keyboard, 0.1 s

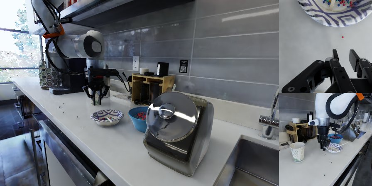R -215 219 714, 0 100 -3, -82 -2 -57, 27. Camera 280, 1 22 98, 100 -3 0

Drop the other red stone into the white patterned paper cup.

> d1 f7 s2 q1
